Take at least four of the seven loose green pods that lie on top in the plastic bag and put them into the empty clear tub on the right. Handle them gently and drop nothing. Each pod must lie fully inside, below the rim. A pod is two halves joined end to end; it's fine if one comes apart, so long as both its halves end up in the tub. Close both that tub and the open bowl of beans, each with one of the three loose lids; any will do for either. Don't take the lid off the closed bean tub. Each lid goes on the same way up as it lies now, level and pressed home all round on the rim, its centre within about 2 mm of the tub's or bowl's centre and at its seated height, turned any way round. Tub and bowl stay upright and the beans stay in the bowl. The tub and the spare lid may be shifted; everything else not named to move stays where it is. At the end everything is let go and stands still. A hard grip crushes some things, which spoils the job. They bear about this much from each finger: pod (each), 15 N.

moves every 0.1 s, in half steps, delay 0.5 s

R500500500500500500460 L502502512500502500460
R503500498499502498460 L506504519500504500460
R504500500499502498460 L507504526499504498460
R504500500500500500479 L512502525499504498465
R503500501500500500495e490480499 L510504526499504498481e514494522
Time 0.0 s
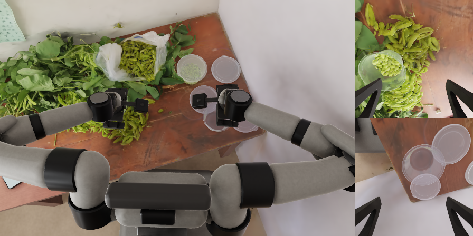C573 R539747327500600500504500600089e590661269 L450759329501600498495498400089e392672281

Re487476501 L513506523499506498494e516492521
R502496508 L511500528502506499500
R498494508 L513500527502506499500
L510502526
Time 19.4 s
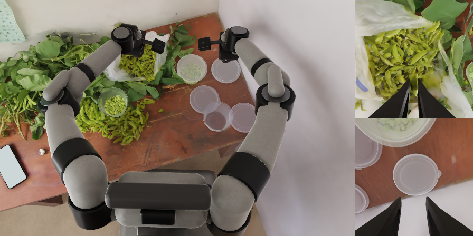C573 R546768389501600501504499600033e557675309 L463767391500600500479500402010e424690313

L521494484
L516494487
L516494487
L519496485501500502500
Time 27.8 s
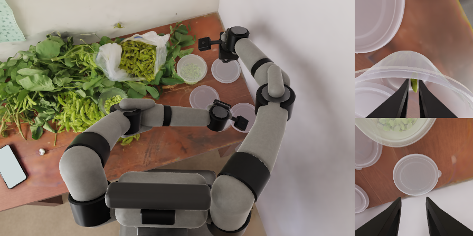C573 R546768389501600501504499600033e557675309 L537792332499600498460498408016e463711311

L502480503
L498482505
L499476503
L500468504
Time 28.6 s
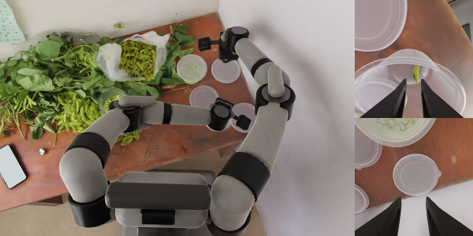C573 R546768389501600501504499600033e557675309 L538786332500600499458499409020e463708313

L498472505
L500470504
L500468504
L500468504
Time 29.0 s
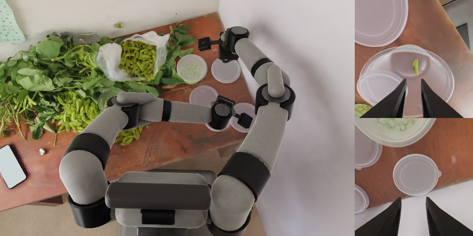C573 R546768389501600501504499600033e557675309 L539780331500600499458499409020e462704314

L499468503
L500468504
L500470504
L500482504
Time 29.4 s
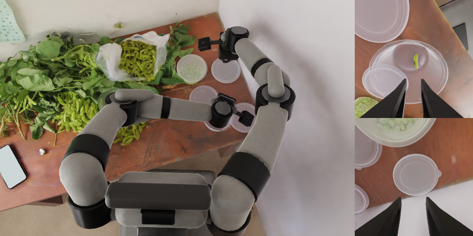C573 R546768389501600501504499600033e557675309 L539775332500600499458499409020e461701315

L499494503
hold
hold
L491496509
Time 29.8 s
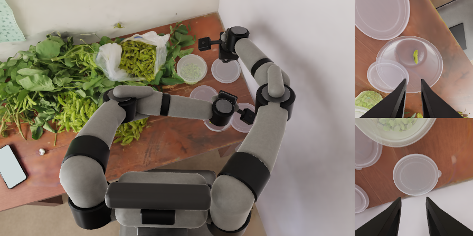C573 R546768389501600501504499600033e557675309 L539769332500600499458499409020e461697316

L482494517502496499500
L476492523
L479494523
L480492525
L479492521
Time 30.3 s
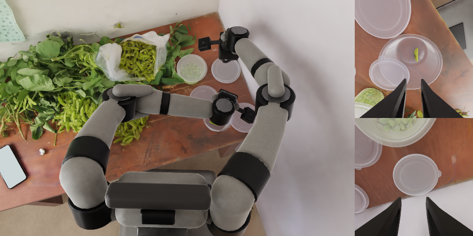C573 R546768389501600501504499600033e557675309 L538767332500600499459499409020e460696317

L479492521500500500500
L479492521
L479492521502498499500
L481492520
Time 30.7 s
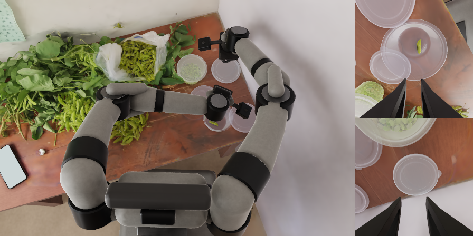C573 R546768389501600501504499600033e557675309 L534766336500600500461500408020e457695317

L479492521
L480492522
L479492521502500499500
L479492521
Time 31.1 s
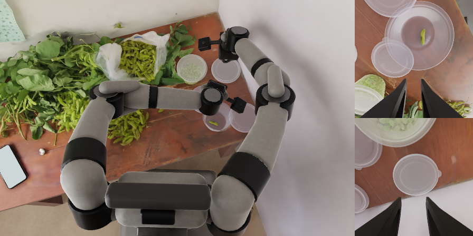C573 R546768389501600501504499600033e557675309 L529765340500600500462500408020e452694318

L479492521502498499500
L479492521
L481494520
L481492520
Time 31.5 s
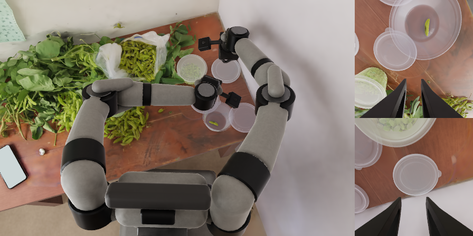C573 R546768389501600501504499600033e557675309 L525763344500600501463501407020e449692318

L479492521
L478492522500498500500
L478494522
L479494521
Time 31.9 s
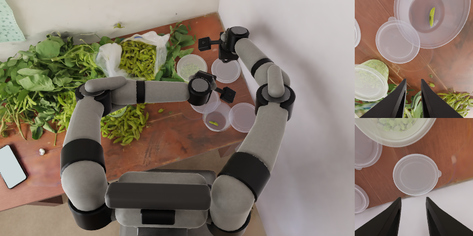C573 R546768389501600501504499600033e557675309 L521762348500600502464502407020e445691318

L479494521502500499500
L479494521
L479494521
L480494522502500499500
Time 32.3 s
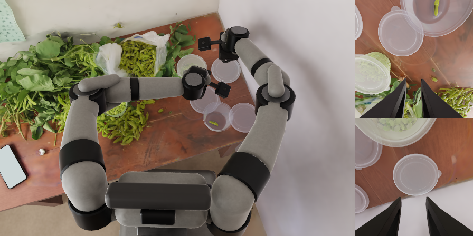C573 R546768389501600501504499600033e557675309 L516761351500600502465501406020e441689318

L480496522
L479496521502498499500
L478498522
L477496524
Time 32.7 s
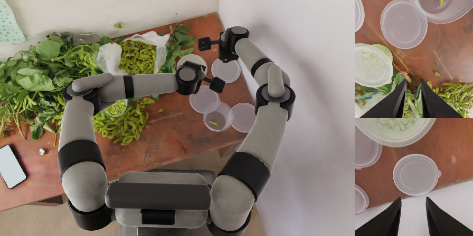C573 R546768389501600501504499600033e557675309 L512760355500600502466502406020e438688317

L479496523
L479498523502498499500
L476500523
L478500522
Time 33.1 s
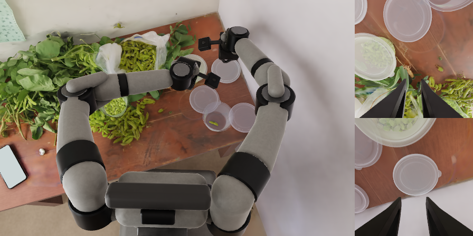C573 R546768389501600501504499600033e557675309 L508759359501600502467502406020e435688317

L477500524
L477500524500498500500
L476502523
L477502520500498500500
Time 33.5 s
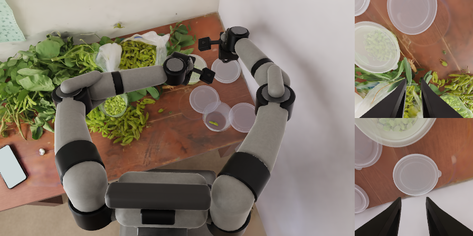C573 R546768389501600501504499600033e557675309 L504758363501600503467503406020e433687316

L478500522
L478500522
L478502522502498499500
L477502520
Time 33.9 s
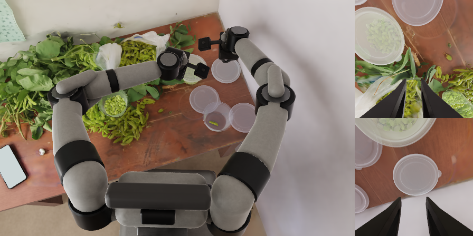C573 R546768389501600501504499600033e557675309 L500758367501600503468504405020e430686316

L476502523
L477502524
L477502524
L478502522502498499500
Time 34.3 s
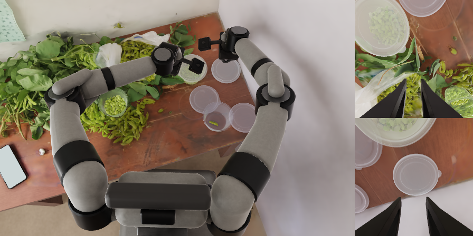C573 R546768389501600501504499600033e557675309 L495758371501600504469504405020e429686315

L478502522
L478504522
L477502524502498499500
L476504523
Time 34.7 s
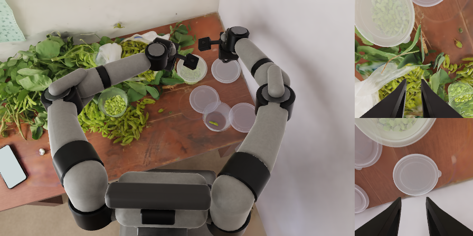C573 R546768389501600501504499600033e557675309 L491757375501600504470505405020e427685315

L476504523
L476504523
L476502523503498501500
L476502523
